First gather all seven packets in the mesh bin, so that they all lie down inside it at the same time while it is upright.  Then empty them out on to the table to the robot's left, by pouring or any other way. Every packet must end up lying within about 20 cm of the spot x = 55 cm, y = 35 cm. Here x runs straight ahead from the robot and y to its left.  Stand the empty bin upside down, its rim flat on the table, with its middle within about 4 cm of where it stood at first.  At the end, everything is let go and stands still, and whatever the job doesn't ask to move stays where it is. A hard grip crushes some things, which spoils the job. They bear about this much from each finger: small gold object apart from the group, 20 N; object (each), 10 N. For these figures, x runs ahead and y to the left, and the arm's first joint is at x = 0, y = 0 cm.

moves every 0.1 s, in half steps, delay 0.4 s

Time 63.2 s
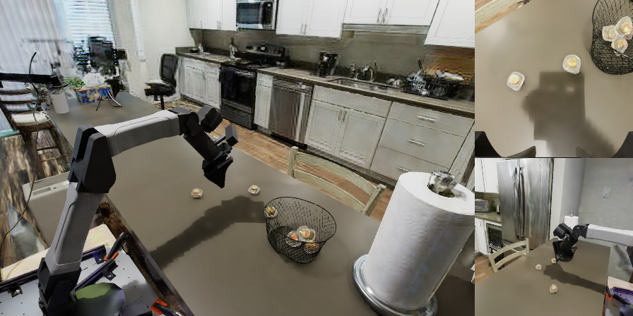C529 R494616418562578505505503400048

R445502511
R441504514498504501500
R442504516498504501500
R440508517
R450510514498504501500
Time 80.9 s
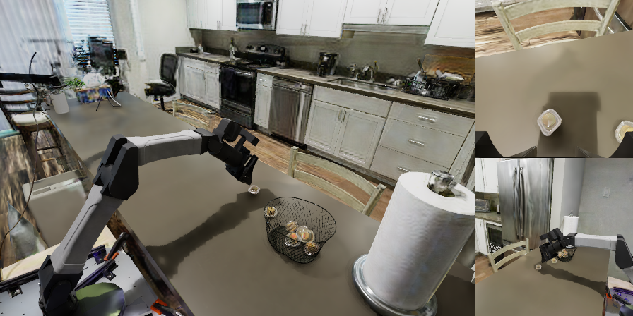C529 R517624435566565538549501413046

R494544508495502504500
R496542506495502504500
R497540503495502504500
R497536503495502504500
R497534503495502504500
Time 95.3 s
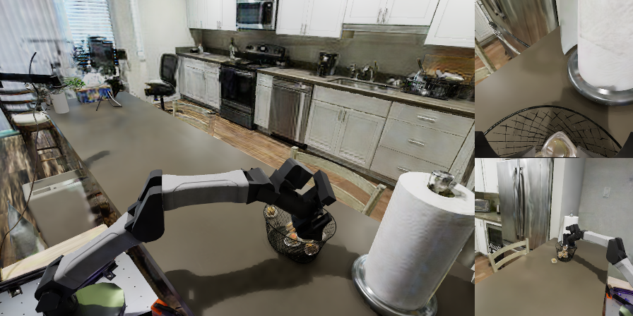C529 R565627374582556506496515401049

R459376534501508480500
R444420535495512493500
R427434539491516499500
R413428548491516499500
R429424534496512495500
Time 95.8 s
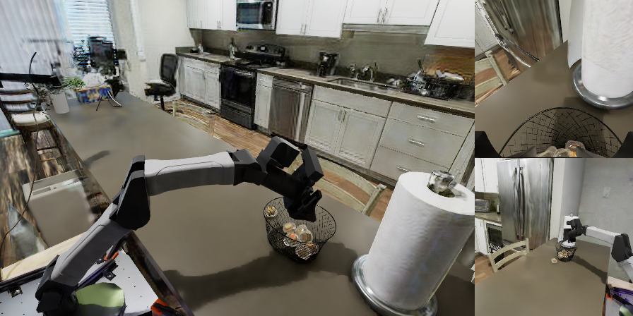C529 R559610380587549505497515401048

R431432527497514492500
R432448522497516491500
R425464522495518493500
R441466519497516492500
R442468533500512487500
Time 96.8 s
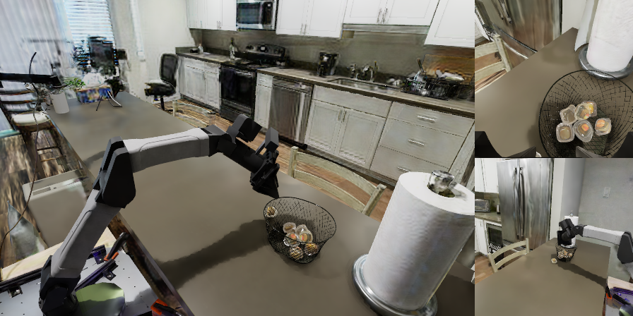C529 R535611397584553489487500401048

R457486534507514478500
R470478528508512480500
R478490529508510482500
R490498527510510480500
R496520525508512482500
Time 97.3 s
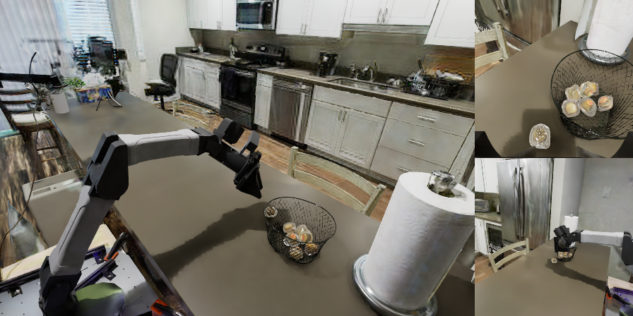C529 R525617405585550483483496402048

R497522516507510485500
R509524514508508487500
R515526512507506489500
R520530508506504492500
R519530506506504492500
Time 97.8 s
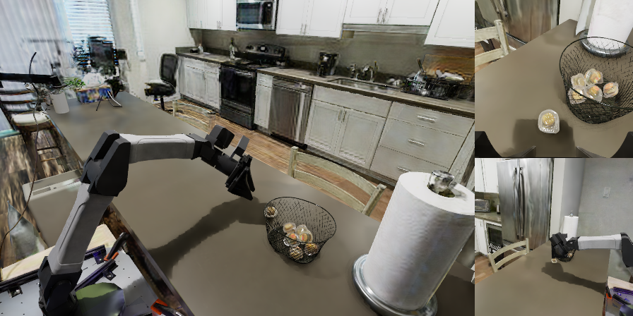C529 R521623410586546480480496402048

R516524503504502494500
R514516504504502494500
R516512503504502494500
R515512501504502494500
R515516499502502495500
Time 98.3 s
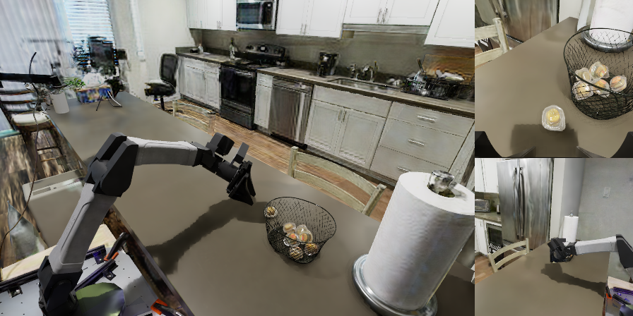C529 R522629412587545480479498402048

R512518498
R510514499
R508508497
R506502498
R506500498
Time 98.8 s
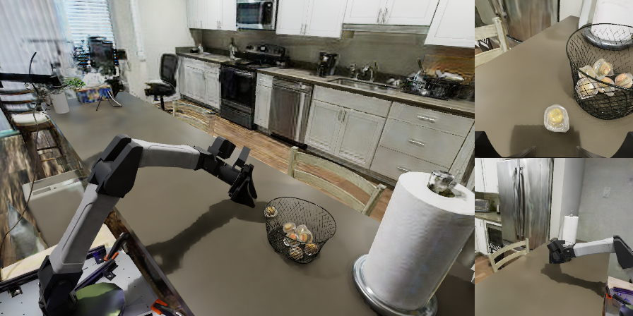C529 R524632413588544480478499402048

R506500498
R505500496
R503500497
R503500497
hold
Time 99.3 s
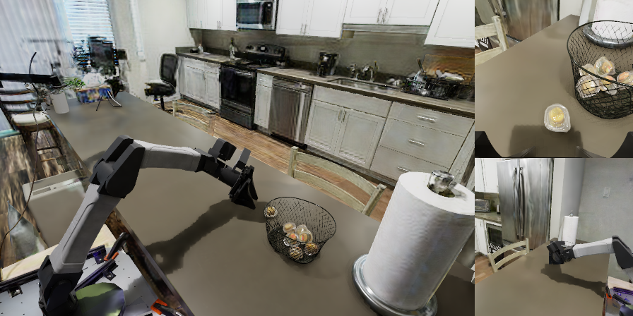C529 R524633413588544480478500402048

R500496500
hold
hold
hold
R521510493500500500507
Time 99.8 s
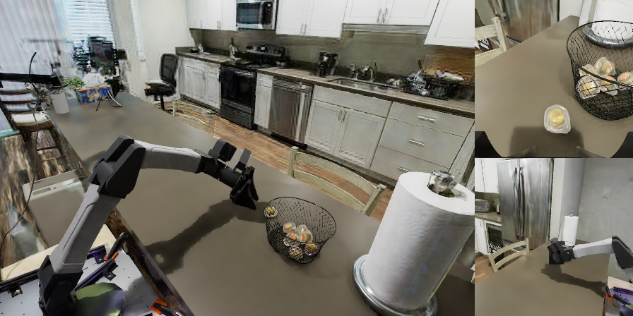C529 R525634413588543480478500402048

R538518488500500500507
R550526486
R540520494
R536506506
R533490516508494497500
R535484521509494495500
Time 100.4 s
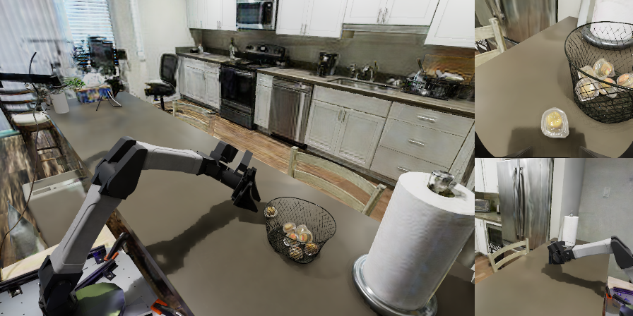C529 R528636411588542478477499403056

R531488521507494495500
R528494513506494498500
R527498510504496499500
R526498508506496498500
R525496510506496498500
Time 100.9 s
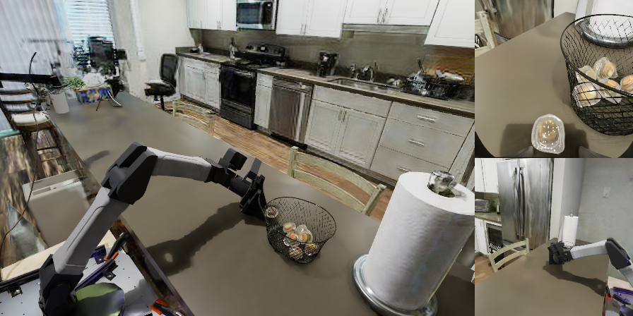C529 R533640408587543477476498403056

R521492512506494498500
R516490515506494498500
R512490517506494498500
R510490516506496498500
R510490516506496498500
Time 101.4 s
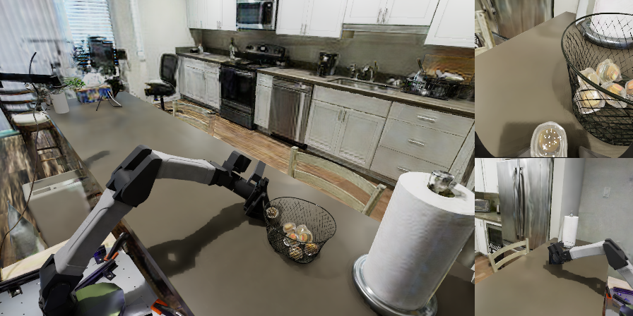C529 R537642407587543477475497403056

R510488516506496498500
R507490514506496498500
R505494509
R501498504
hold
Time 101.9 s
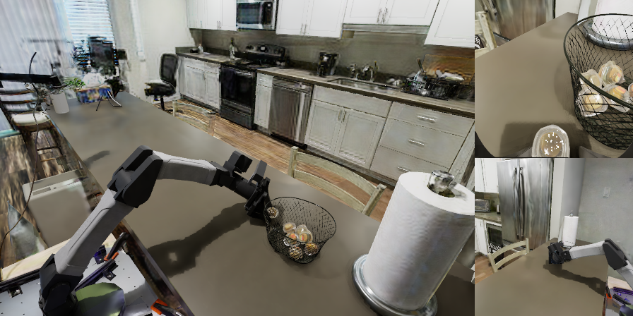C529 R538642408588543478476498403056

hold
hold
R499500498500500500474
R499500498500500500474
R499500498500500500487
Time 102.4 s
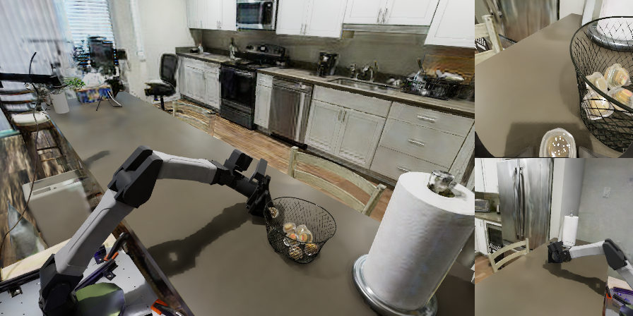C529 R539641409588543480478500402056

hold
hold
hold
hold
hold
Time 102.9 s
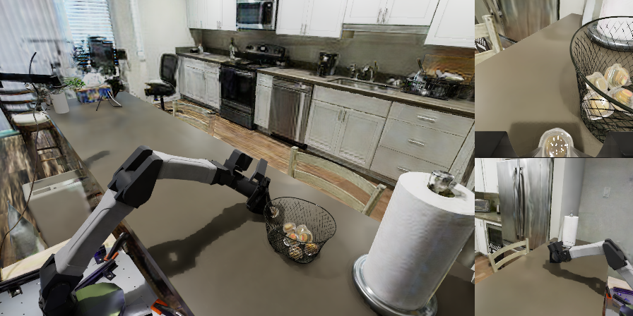C529 R539641409588543480478500402031

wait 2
R497480503
R494458508
R491412516
R487370524
R485346518503500497500
R479348512503500497500
R473368490501494497500
R478376474501488497500
R489386446500478500500
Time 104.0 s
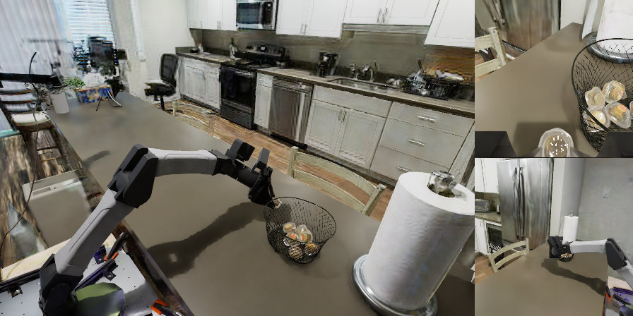C529 R541623412590540482479504402031

R504374427500468500500
R514392408499464503500
R517418405494462508500
R510456426491462512500
R505500447487460517500
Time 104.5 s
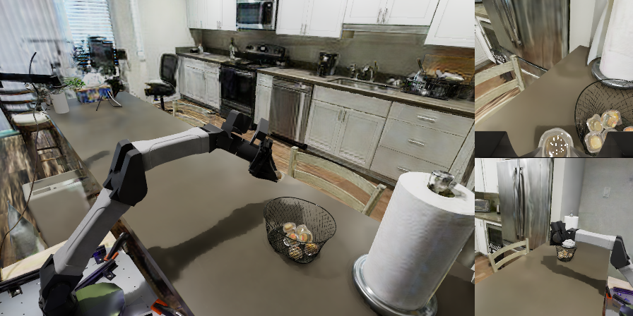C529 R541602409592538492488507401031

R500526458487460522500
R499530460488460521500
R499546462488464521500
R503562461489470523500
R506580464490474525500
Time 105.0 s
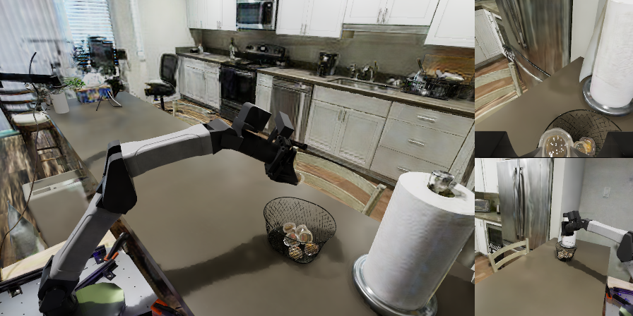C529 R549595389590543506504505400031

R499576485491478522500
R498592494490482527500
R496594495492484526500
R498594494492486526500
R496572495495490521500
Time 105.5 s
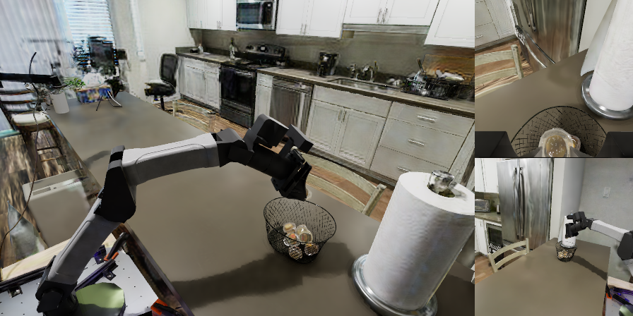C529 R552602379584552517519502402031

R497560492493494517500
R498546494495496515500
R499536498496498512500
R498534501498498511500
R495534498498500511500
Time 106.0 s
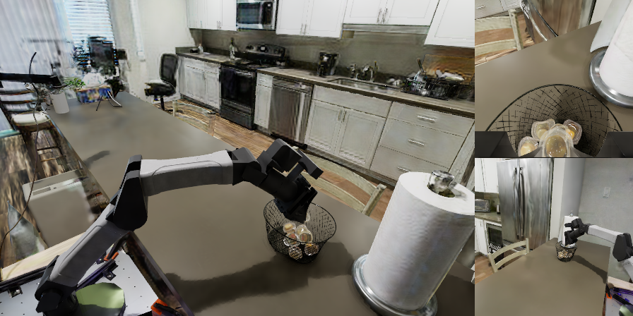C529 R552618378575563520525501403031

R493532498498500511500
R495528498497500510500
R495524498496500508500
R497522497498500507500
R497524497498500507500
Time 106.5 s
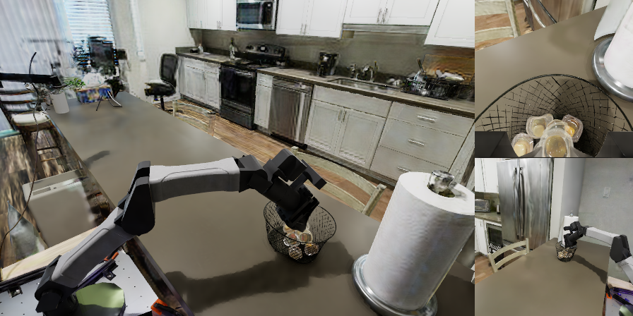C529 R553624377571567520526501404031

R497522497498500507500
R497518497498500507500
R496512499498500507500
R496508499
R494504500
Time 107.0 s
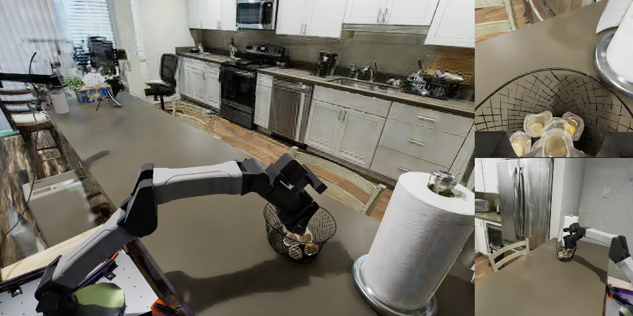C529 R553628377570569520526501404031

R493506498
R494506500
R496506499
R498504501
hold
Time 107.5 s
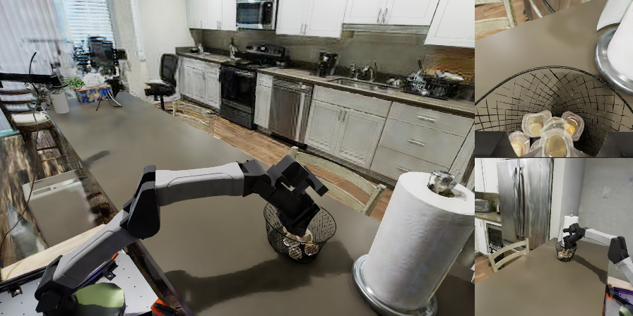C529 R553629377569570519526501403031

hold
hold
hold
hold
R500484500501500496512
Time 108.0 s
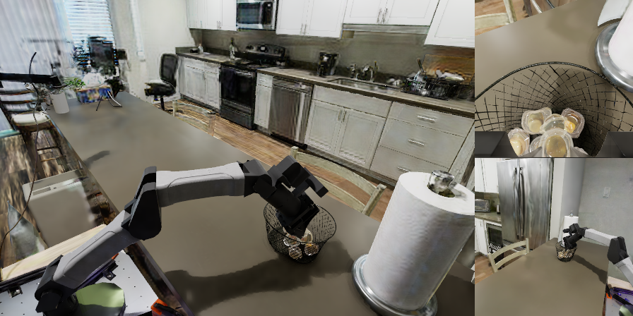C529 R553630377567571519526501403031

R500472500501500491512
R494434496505506485506
R490392491509512478500
R487364481514526474500
R489350474519536470500
R490366465518546474500
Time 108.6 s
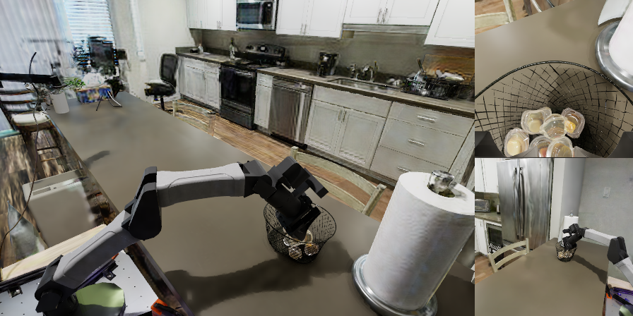C529 R552631377567572519526501403043

R487396458517550483500
R484432448517552488500
R477450442517554490500
R470456434518554485500
R477450436518550479500
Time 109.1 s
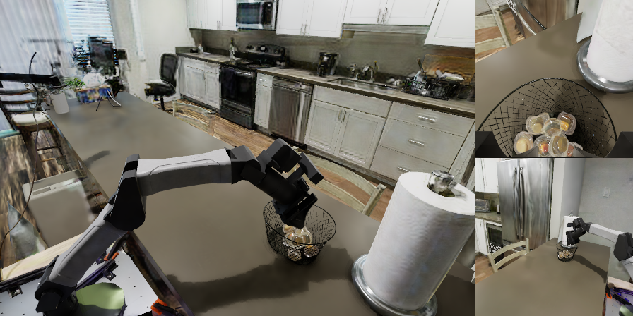C529 R550615373575564513512505401042

R490444448517540475500
R501446461514532474500
R502454470512524474500
R497466473510520480500
R496470476508516482500
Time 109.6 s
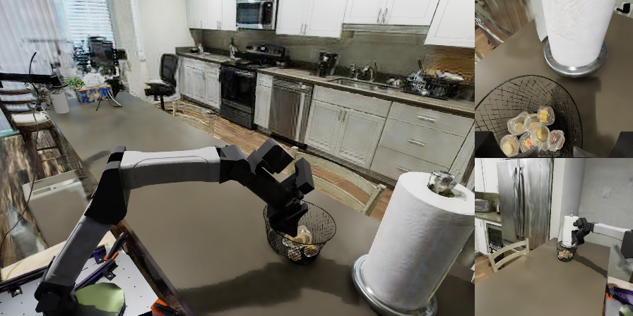C529 R545614364576564495484511402042

R498466477507516483500
R496464478506514481500
R494460477506514481500
R493460479507512483500
R498454482507512483500
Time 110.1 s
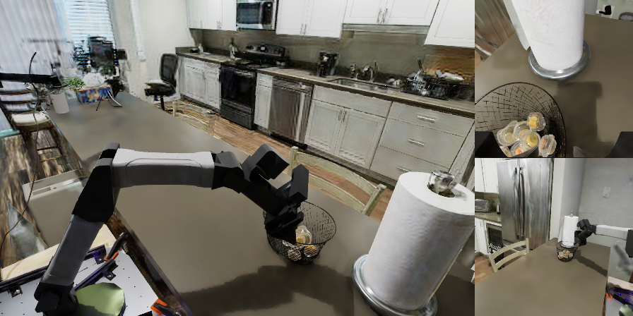C529 R544616360579561488474515405042

R500454487505510483500
R497456491505508485500
R495458491504506488500
R493460492504506488500
R493460492504506488500
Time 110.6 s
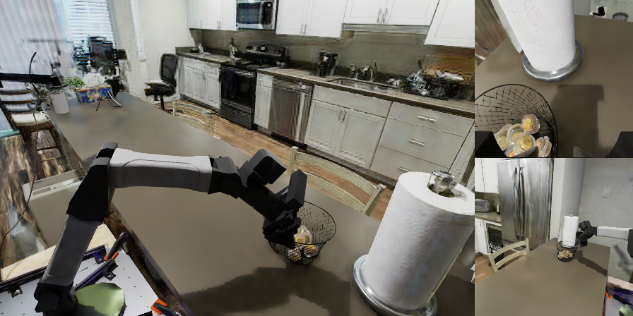C529 R544617357579559485470517406042

R495462493502504489500
R501472496501502491500
R503488497
R501508497
R497516499
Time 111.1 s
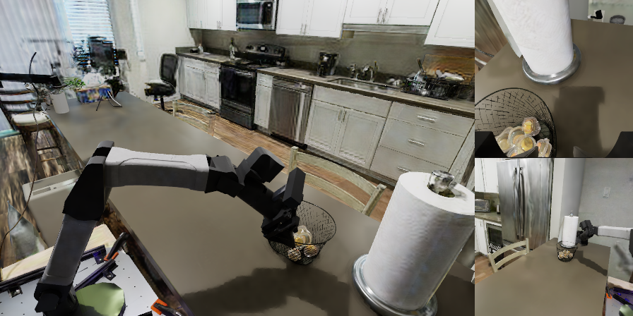C529 R543614357581557484469519407042

R497516499
R498512501
R501508502
R500508500
R501508502
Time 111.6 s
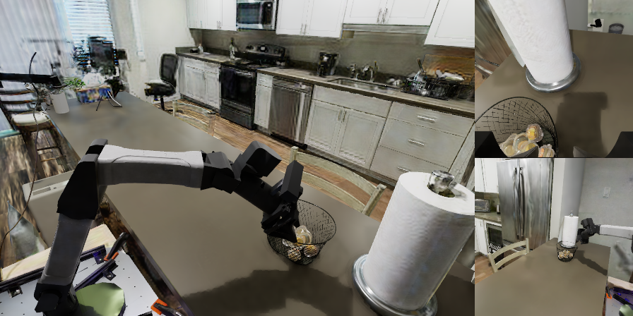C529 R543610356583553484469521407042

R500508500
R500508500
R500508500
R501508502
R500508500
R500506500
R500506500
R501506502
R501506502
R501506502
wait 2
R501496502
R501496502
R511520502500500500514
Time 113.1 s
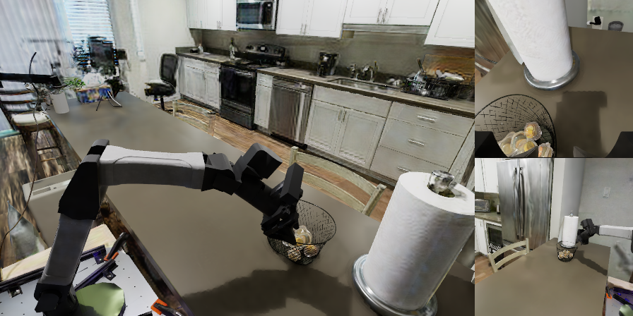C529 R543612356582554484469520407042

R520540501499498503514
R526554501499498503506
R522542501
R523528500
R523514500500498494500
R525514499499498492500
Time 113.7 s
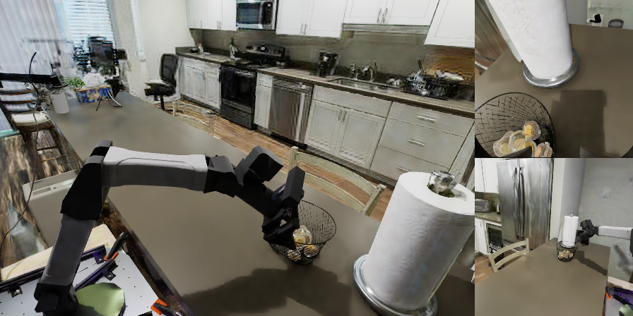C529 R544615356581556484468519407057

R525520499
R523518498
R519516500
R519514500
R519510500
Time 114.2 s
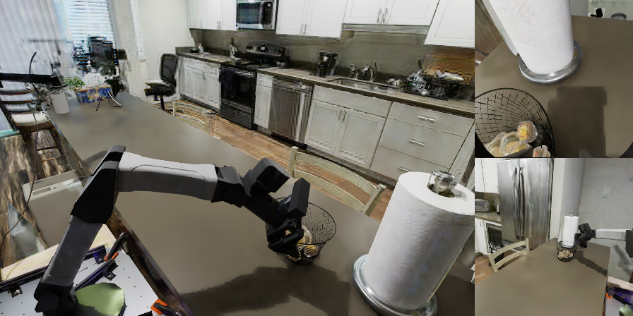C529 R548622356581557484469518407056

R518510498
R515504499
R513500500
R511494500
R511494500
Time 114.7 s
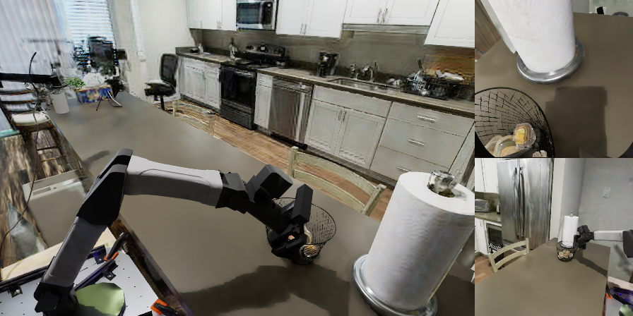C529 R549626356580557484469518407056

R508496499
R508496499
R508496499
hold
R501504497
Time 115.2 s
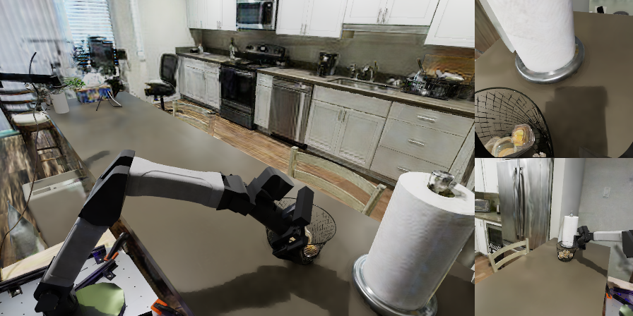C529 R550627356581557484469518407056

R500506500
R498506501
R496506501
R496506501
R496504501
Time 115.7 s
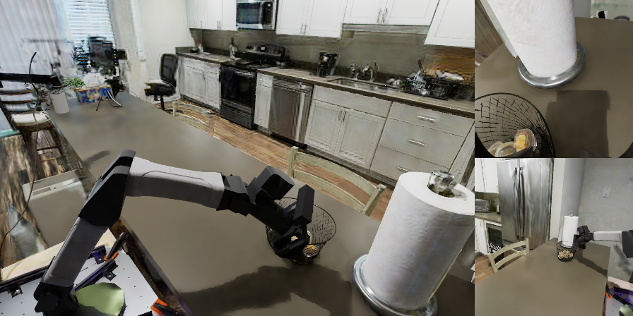C529 R551625356582554484470519407056

R496504501
hold
hold
hold
R500498500500500500460
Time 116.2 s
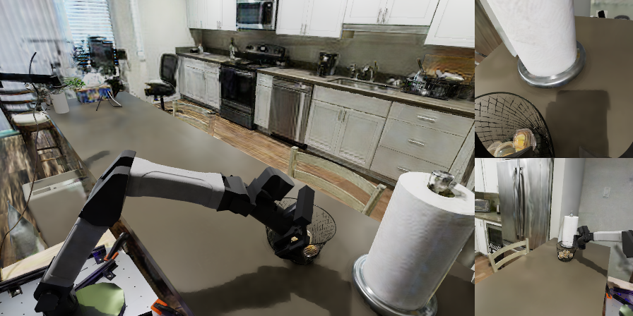C529 R551626356582555484470519407056

R500498500500500500460
R500498500500500500460
R500498500500500500480
R497500497499502503492
R497502497499502503492
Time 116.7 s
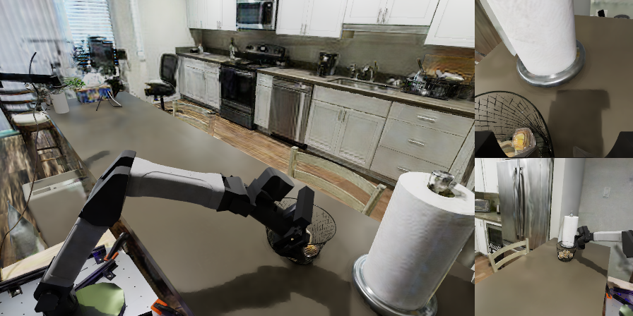C529 R551626356582555484470519407031

R497500497499502503492
R497500497
R497500497
R497500497
R499502496
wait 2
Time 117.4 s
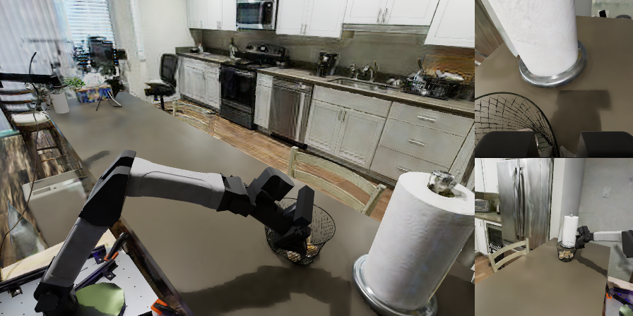C529 R551626356582555485470519407009

hold
hold
hold
R500478506
R500456511497496499492
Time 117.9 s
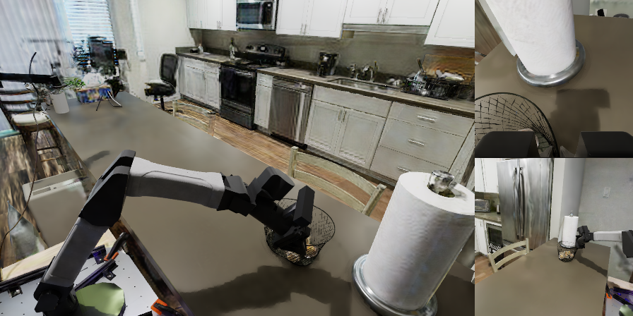C529 R551626356582556484469519407008

R492426543489490500492
R486402575480484499492
R482406598476480498493
R477422604474480499494
R478438593477482500494
R487458552482490498494
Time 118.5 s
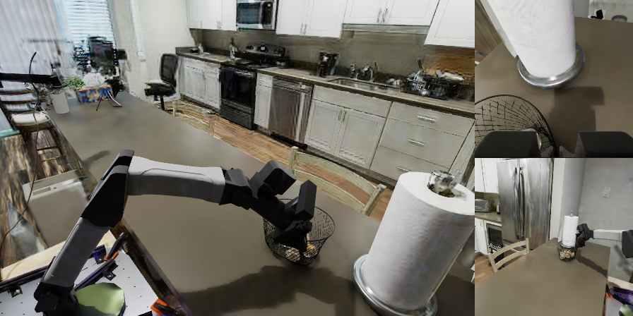C529 R551619358581556483470513405006

R485458546483492495494
R480454545483492493494
R480442564481490490494
R486440562489490487494
R474440571489486487494
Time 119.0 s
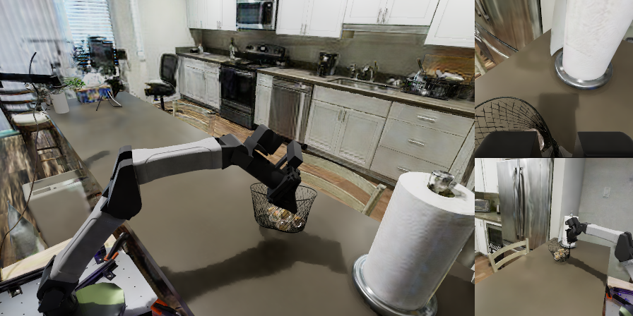C529 R547611378582556486484498401006

R463446564487488488494
R457446564485488486494
R470446547491492486494
R466442553490488484494
R462436554490488483494
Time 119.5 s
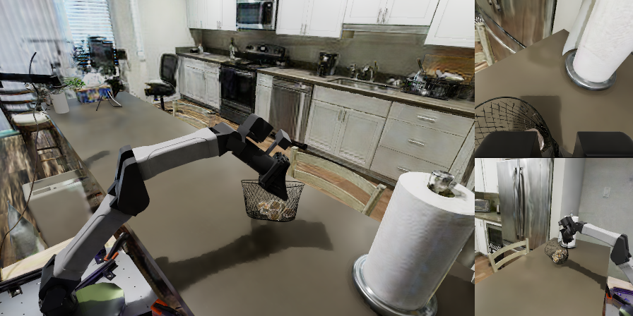C529 R541607389582555484493482402006

R456432560487486481494
R466428548495488480494
R464422555495484480494
R466418559494482479494
R465412563494480477494
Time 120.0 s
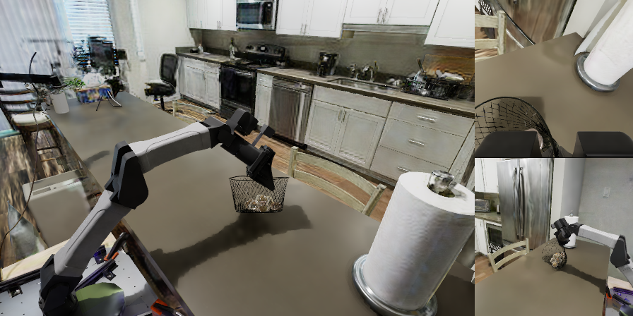C529 R534607400583553484502469405006

R464412572496476476494
R462410584497472473494
R466410582499472473494
R468412582499472473494
R469416579499472473494
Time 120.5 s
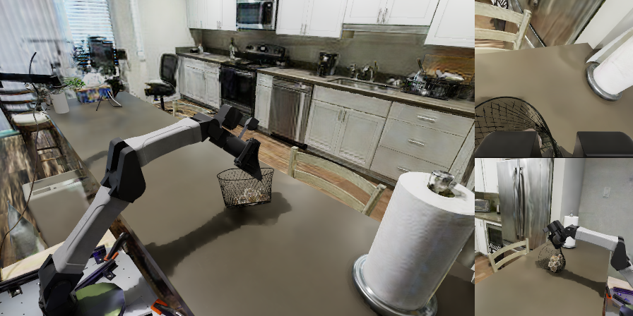C529 R526606412586550488514455412006

R472420576499474475494
R471426578501474474494
R468430584501472474494
R471434585501472474494
R468442588501470474494
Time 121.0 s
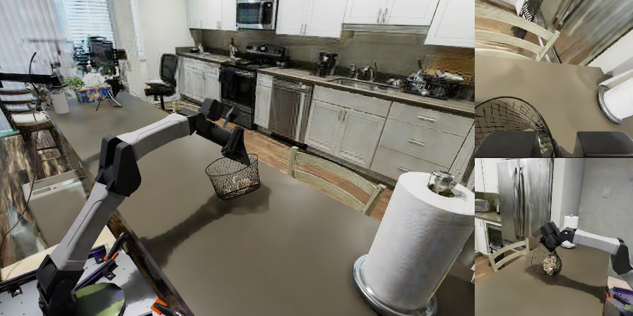C529 R517602428589545501529444422006

R466450591500470477494
R468456590500470477494
R465458593500470477494
R462456596503468478494
R461454594505466477494
